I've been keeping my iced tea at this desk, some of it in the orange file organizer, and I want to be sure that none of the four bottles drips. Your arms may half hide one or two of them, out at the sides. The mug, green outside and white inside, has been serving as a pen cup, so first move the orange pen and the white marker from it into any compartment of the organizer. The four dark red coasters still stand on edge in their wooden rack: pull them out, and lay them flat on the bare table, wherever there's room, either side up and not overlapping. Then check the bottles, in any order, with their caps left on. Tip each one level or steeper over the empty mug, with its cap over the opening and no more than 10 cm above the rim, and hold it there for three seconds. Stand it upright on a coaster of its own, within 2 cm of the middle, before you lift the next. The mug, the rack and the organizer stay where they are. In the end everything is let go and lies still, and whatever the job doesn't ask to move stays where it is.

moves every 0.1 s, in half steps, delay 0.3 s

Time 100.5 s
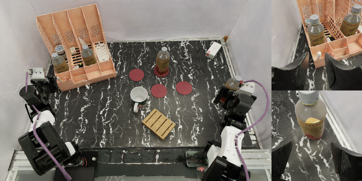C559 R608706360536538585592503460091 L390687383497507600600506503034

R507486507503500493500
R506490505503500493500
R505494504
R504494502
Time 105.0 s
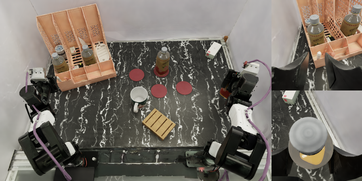C559 R615697378537537585592501460069 L390687383497507600600506503034

R502490503
hold
hold
hold
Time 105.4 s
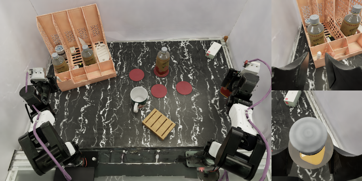C559 R615695379537535586592501460069 L390687383497507600600506503034

hold
R494492502493498487490
R488482504488494477490
R465486503478488462490
R443498499466482453490
R414518493452474441490
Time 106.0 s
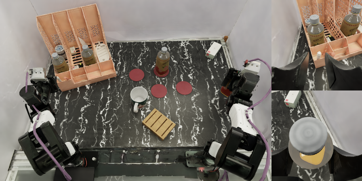C559 R614694379537534587592498461069 L390687383497507600600506503034

R399534489441470434490
R389536486438466427490
R390534480438464421490
R395536477442464416490
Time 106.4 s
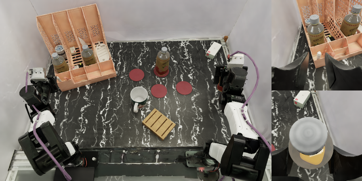C559 R599690383530535589594472480069 L390687383497507600600506503034

R400542473441464412490
R402542469445464409490
R405536470448464404490
R407532466454462402490
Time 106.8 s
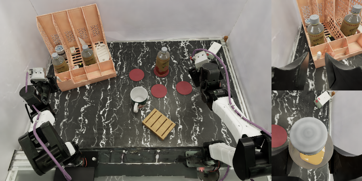C559 R574690384519544588580441513069 L390687383497507600600506503034

R408530465457460398490
R411526465460460396490
R412522467466458394490
R413520469471460395490
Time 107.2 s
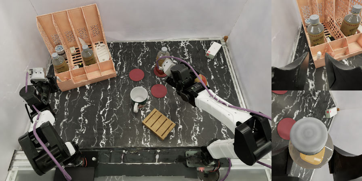C559 R550693383513552584546422542069 L390687383497507600600506503034

R418520468474460395490
R433518472480466404490
R450518475484472413490
R479512478490482431490
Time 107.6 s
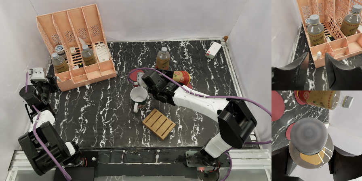C559 R524694381509557581497418558069 L390687383497507600600506503034

R497502482496492446490
R522500486499500457490
R533502488499504461490
R541508488499506464490
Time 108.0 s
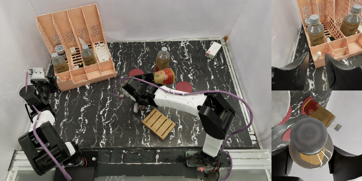C559 R513695379508559581476423559069 L390687383497507600600506503034

R542512490498506462490
R541512488499506464490
R539512489499506464490
R536510489498504470490
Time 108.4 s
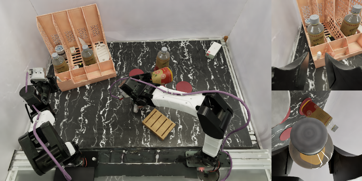C559 R512694379509558581475423558069 L390687383497507600600506503034

R532506489499504474490
R526502491499502481490
R520502493499502488490
R511506495498502494490
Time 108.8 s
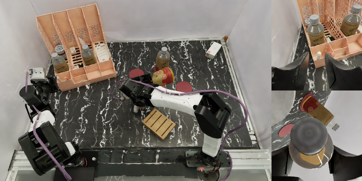C559 R515695378515557581468426559069 L390687383497507600600506503034

R507506495
R505508497
R502506499
R502506499
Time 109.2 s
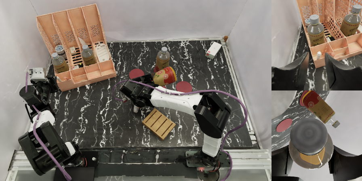C559 R517695378519556581464427559069 L390687383497507600600506503034

R502506499
R500506500
hold
hold
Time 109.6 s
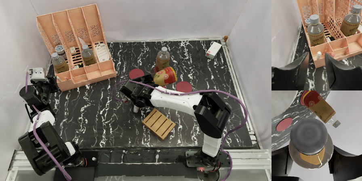C559 R517695378520556580464428559069 L390687383497507600600506503034

hold
hold
hold
hold
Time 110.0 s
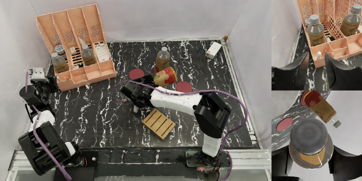C559 R517695377520556580464428559069 L390687383497507600600506503034

hold
hold
hold
hold
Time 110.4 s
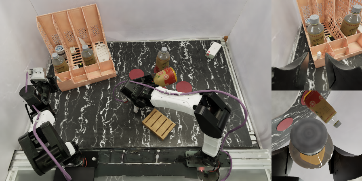C559 R517695377520556580464428559069 L390687383497507600600506503034

hold
hold
hold
hold
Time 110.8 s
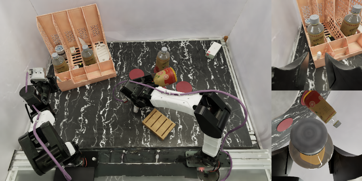C559 R517695378520556580464428559069 L390687383497507600600506503034

hold
hold
hold
hold
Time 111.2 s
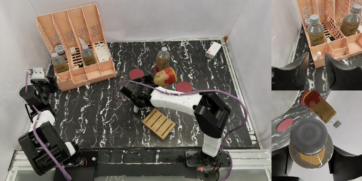C559 R517695378520556580464428559069 L390687383497507600600506503034

hold
hold
hold
hold
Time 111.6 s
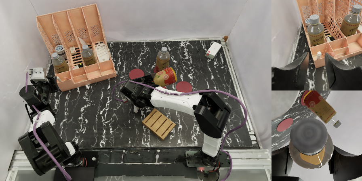C559 R517695378520556580464428559069 L390687383497507600600506503034

hold
hold
hold
hold
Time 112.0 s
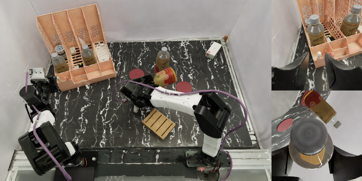C559 R517696378519556580464428559069 L390687383497507600600506503034

hold
hold
hold
R505494507502504520490
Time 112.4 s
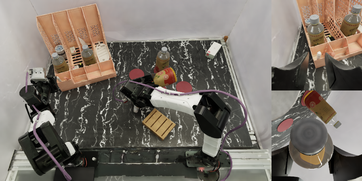C559 R517696378519556580464428559069 L390687383497507600600506503034

R508490514505510541490
R522486521506520567490
R541480527507528586490
R558470532509534599490
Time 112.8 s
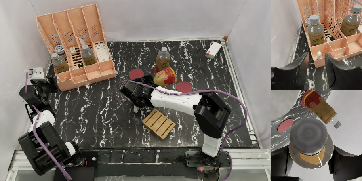C559 R516696378517557580468426560069 L390687383497507600600506503034

R559464534511534605490
R555470532511532608490
R554476530511530608490
R550480528512530609490
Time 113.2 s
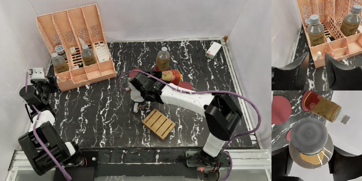C559 R525694383508560580508420559069 L390687383497507600600506503034

R545478529515528610490
R542472531519528612490
R539466531522526612490
R541460532524524613490
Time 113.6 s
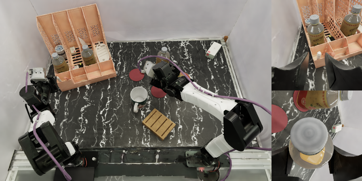C559 R539694386498558581555433550069 L390687383497507600600506503034

R542456534529524612490
R540458535532520603490
R537462535535518593490
R521488529532510568490
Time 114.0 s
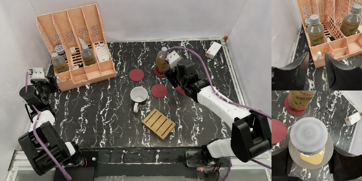C559 R552695390490551585588465531069 L390687383497507600600506503034

R509510526528504549490
R492514520523498528490
R486516522516494516490
R487496519515494511490
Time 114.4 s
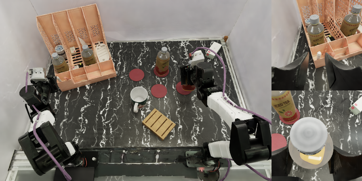C559 R562700392489542590599494515069 L390687383497507600600506503034

R487476519519494509490
R489466515519494509490
R489468513517494507490
R490474510515494507490
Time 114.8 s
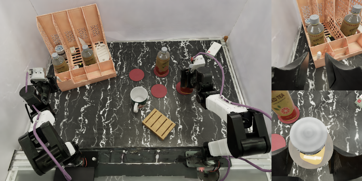C559 R561706393488542590599497514069 L390687383497507600600506503034

R490474510515494507490
R491476509515494507490
R493478507512496506490
R496480505510498503490
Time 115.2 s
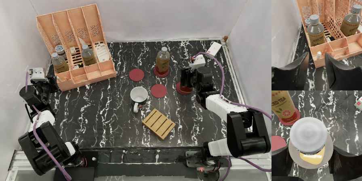C559 R561705393487540591599498515069 L390687383497507600600506503034

R498484504507498503490
R500488503
R500494500
hold
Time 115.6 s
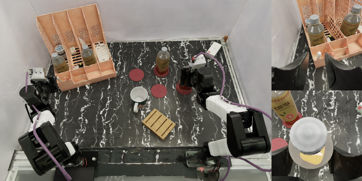C559 R560703394484535592599500517069 L390687383497507600600506503034

hold
hold
hold
hold
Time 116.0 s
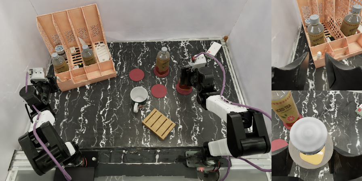C559 R560702395484535592599500517069 L390687383497507600600506503034

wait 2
R501506504503500500490
R497508510510500500490
R499522508508500501490
R499536508
R497542507499500498490
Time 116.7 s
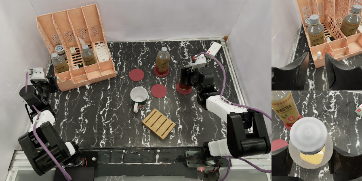C559 R560702394484533593599500517069 L390687383497507600600506503034

R500542503494500499490
R499524506
R499514506
R499510506
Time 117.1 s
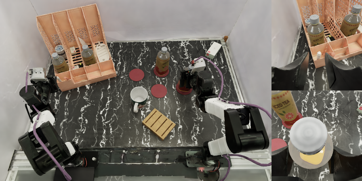C559 R560708394484533593599500517069 L390687383497507600600506503034

R498512504
R500514503499500498524
R500514503499500498524
R500512503497500500523
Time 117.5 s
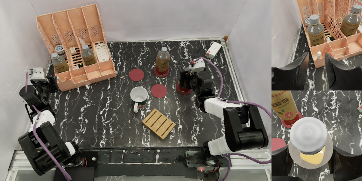C559 R560708394484533593599500517069 L390687383497507600600506503034

R499520496494500499500
R500524493490500497500
R500522493492500499500
R500516493492500499500
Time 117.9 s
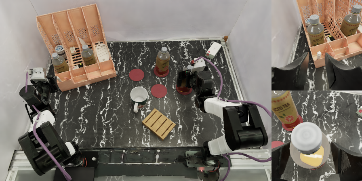C559 R560707396484530594599500517091 L390687383497507600600506503034

R500514493493500497500
R500512493494500499500
R501508494
R502506496
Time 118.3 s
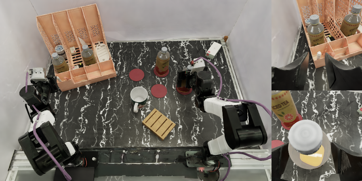C559 R560708396484532593599500517091 L390687383497507600600506503034

R500504497
hold
hold
hold
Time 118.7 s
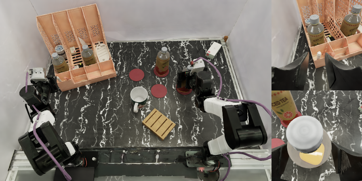C559 R560709395484533593599500517091 L390687383497507600600506503034

hold
R505496479497500500500 L512506513498498497540
R509494457494500499500 L526510526495498496540
R514488426492500499500 L558506550495500496540
R514476409494498499500 L581500568493502497519
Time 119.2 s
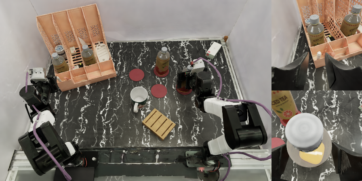C559 R560710393484535592599500517091 L391688383497507600600506503059

R517470404494500499500 L606492586496504498514
R520478404494500499500 L620488599497506500505
R533468419496508498500 L612502594498504497500
R544458431500512497500 L599512587498504494500
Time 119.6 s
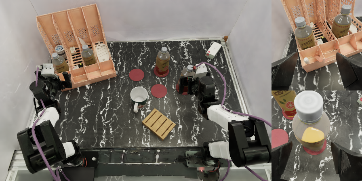C559 R562706382484535592599500517091 L405688392504510599600506495090

R541460454503512498500 L562532569499498491500
R535466473504512499500 L536544558499496488500
R521486488500506500500 L503550549500492490500
R512496496 L485548545499490491500
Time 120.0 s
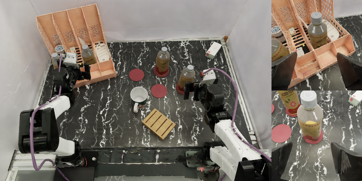C559 R566697372488529595599499513091 L425693405513515598599505486090

R510496500 L483514549504492495500
R504494502 L493484552509496496500
R504492502 L494466543513498498500
R502490503 L494470529512498499500
